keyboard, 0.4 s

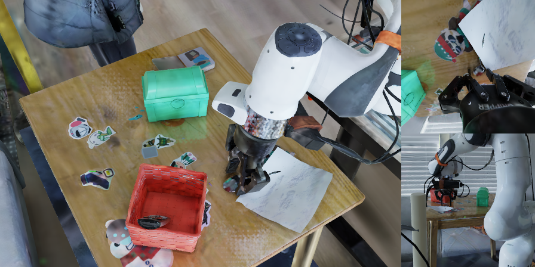R 75 767 495, -20 98 -7, 31 0 -95, 50. Camera 783, 0 78 62, 100 -1 0

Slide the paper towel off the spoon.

> x1
